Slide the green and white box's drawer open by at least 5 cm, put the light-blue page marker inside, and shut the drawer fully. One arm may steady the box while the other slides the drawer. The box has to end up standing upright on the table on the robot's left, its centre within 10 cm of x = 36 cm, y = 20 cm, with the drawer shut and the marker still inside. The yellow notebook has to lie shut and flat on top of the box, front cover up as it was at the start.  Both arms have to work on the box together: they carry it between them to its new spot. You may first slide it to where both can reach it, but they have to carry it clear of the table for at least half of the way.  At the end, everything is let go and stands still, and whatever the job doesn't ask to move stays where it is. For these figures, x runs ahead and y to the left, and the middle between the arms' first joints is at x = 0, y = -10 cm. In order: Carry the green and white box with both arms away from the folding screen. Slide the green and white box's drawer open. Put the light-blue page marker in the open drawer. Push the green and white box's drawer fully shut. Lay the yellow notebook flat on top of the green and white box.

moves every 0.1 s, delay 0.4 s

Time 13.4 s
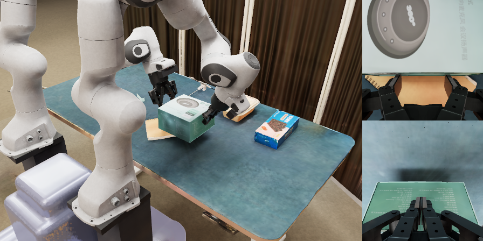C532 R523674525462587531436500423001e471536467 L487676555531591474436500423060e387542554

R463499522 L475496513
R463499522 L474497512
R463499522 L475497512
R463499522 L475497512
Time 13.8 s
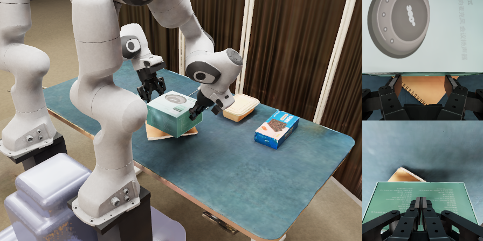C532 R509674534462587531437500423001e466535466 L473676564531591474436500423060e380538549

R463498522 L475497513
R462498522 L475497513
R463498522 L475497512499499499500
R463498522 L474497512
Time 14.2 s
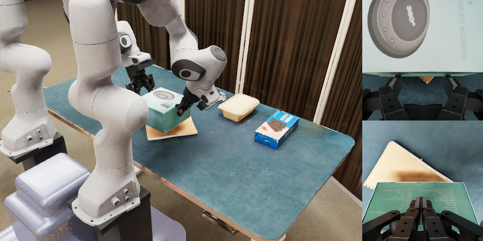C532 R498674541462587531437500423001e462535466 L462676570532591474436500423060e376536545

R463498522 L475497512
R463498522 L476497513
R463499522 L476497514
R462499523 L475497514
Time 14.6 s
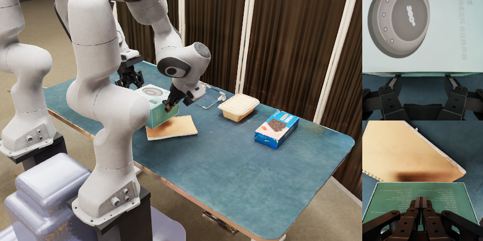C532 R485674549463587531437501423001e459534467 L450676578532591475437500422060e372535540

R463499523 L475497514
R463499523 L475498513
R463499522 L475498513
R463499523 L475498513
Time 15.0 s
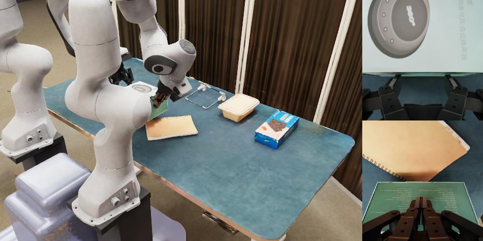C532 R473674556463587531437501423001e457535469 L438676585532591475437501422060e369534538

R463499523 L475497514
R463499523 L475497514
R463499523 L476498513
R463498523 L475498513
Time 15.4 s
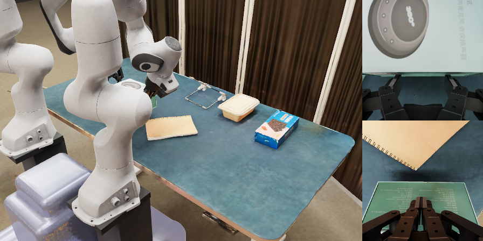C532 R461674564463587531437501423001e455535473 L425676593532591475437501422060e367534538

R463498523 L476498513
R463498523500499502499 L476498514
R463498523 L476499514
R463499523 L476500514
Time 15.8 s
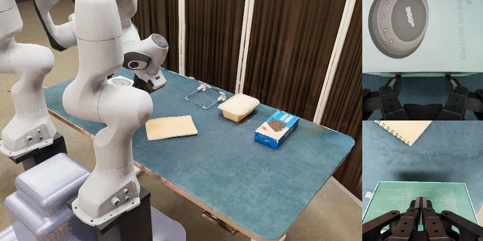C532 R448674571463587531437501423001e453537478 L413676600532591475437501422060e365534539

R463498523 L476500513
R463498523 L476500513
R463498523 L476500514
R464499523 L477500513
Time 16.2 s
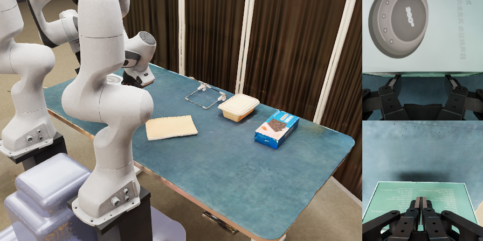C532 R436674579462587531437500422001e451538483 L400675608532591475437501422060e363534543

R467509521 L480511511
R473518518 L485519508
R477521515 L490523505
R481513513 L494515503
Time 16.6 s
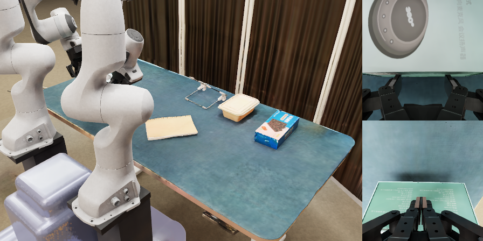C532 R423674587461587531437500422001e450542490 L388676616532591475437501422060e360535549

R487508509 L500511499
R492509505 L505513495
R494507504 L506511494
R494503505 L506507495
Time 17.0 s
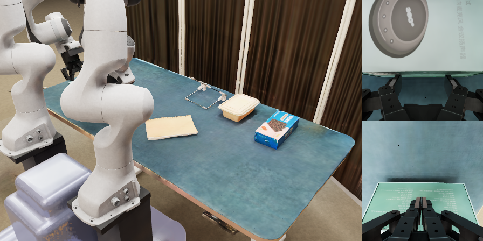C532 R416682591462587530437499422001e449546499 L381683620532591475437501422060e358537558

R494500505 L505503496
R497501502 L502503497
R499500500 L500503499
R500499500 L500501500
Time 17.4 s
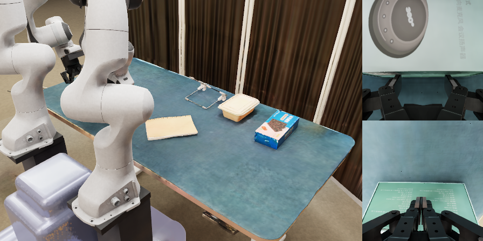C532 R416686591462587530437500422001e449549502 L380687621532591475437500422060e357538562

R502499498 L497500502
R505499496 L495500504
R506499494 L493500504
R504499496 L495500503
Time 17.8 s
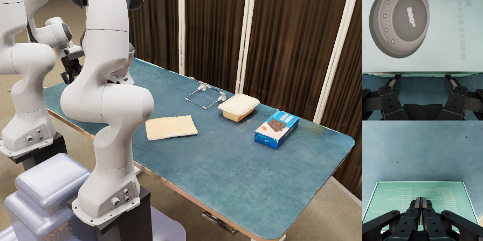C532 R416686591461587531437500422001e449549502 L380688621532591474437500422060e357539564

R501499498 L498501500
hold
hold
hold
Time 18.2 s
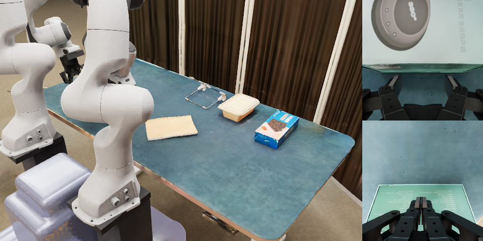C532 R418686590461587531437500422001e450548502 L378688622533591474437500422060e357539564

hold
R499503500502500502499 L500495500500500500475
R499507500503500504499 L499490500500500500475
R500515501507500509499 L499478501500499500479
R500520503510500512499 L498470500499499500489
R499520505512500513499 L499467500
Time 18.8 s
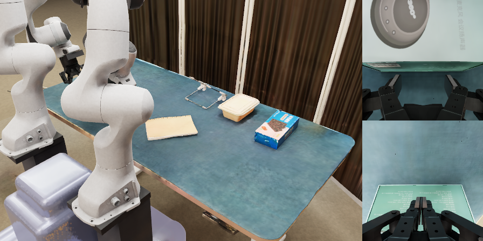C532 R417687589459586532437500422001e452549503 L378687622533591474437500422051e357538562

R497519506511500512499 L500469500500501501500
R491511508507500508499 L510479500502502502500
R488506510505500506499 L519486499503503503500
R484502514504500505499 L530496497504505504500
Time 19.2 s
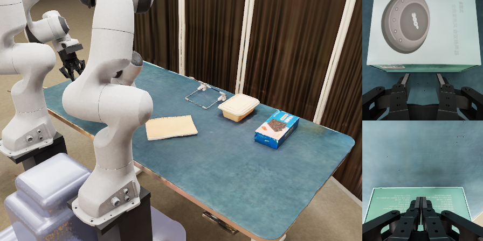C532 R417693590448575541438499422001e456552507 L378677623533591473437500422035e357536556

R483503515504500505499 L532500498505505505500
R483505515504500505499 L533501498505505505500
R482504516504501505499 L532501498505505504500
R481504516504501505499 L532500498505505504500
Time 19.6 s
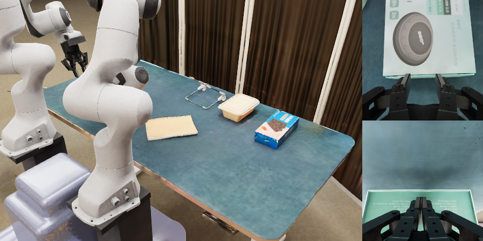C532 R413695593440565547438499422001e460557512 L385671623529593475433501426035e359534549

R482504516504500505499 L532501499506505505500
R483503515504500505499 L533501499506505505500
R485504513504500504499 L533502499505505505500
R490504509503500502499 L532502500505505504500
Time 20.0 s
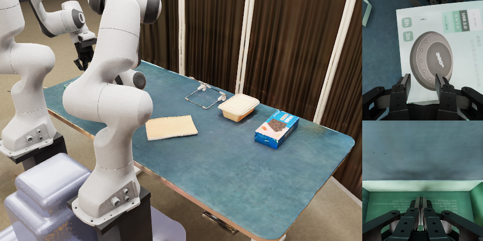C532 R404696600435556552437499422001e460562516 L401671622520596481426502432035e363534548

R494503506 L533501501505506505500
R498502502 L533501500505506505500
L533501500505505505500
R500502500 L532501501505504504500
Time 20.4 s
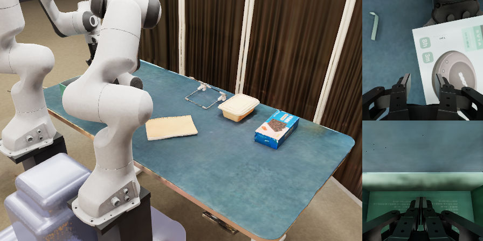C532 R399696604433550554437500422001e459565519 L413672622513598486422502438035e365535548

R500502500 L527502500504504504500
R500502500 L520501501503503503500
L515501501503502502500
L513500501503502502500
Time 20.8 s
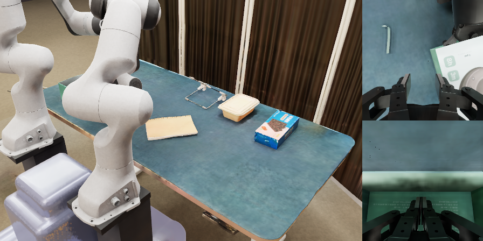C532 R399696605433550554437500422001e459566519 L427672621506600493416501445035e368536552

L513500499502502502500
L511501500
L508501501501501501500
L506500501
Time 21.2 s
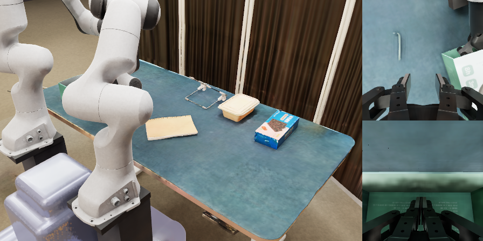C532 R399697605433550554437500422001e459566519 L435672621502600497414501449035e371537555

L507500500502501501500
L506500500
L507501500501501501500
L505500500
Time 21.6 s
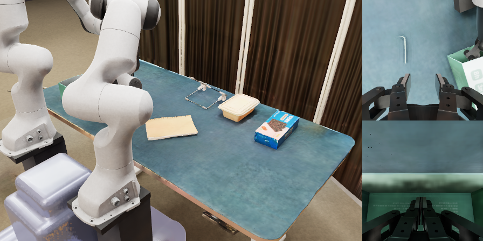C532 R399697605433551554437500422001e459566520 L438672621501600498413500451035e372538556

L502500501
hold
hold
hold
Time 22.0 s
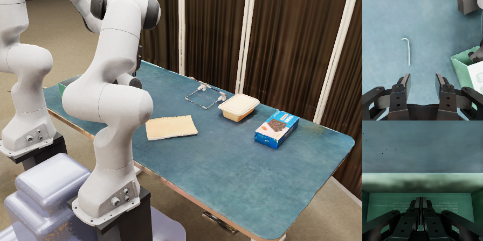C532 R399697605433551554437500422001e459566520 L440672621500600500412500452035e372538557

R504500497 L503504500
R507499494499500499499 L505508499
R516498486497500497499 L512517498
R522495481495500495499 L516523498
R526494478495500494499 L519528499
R526495477495500494499 L518529499
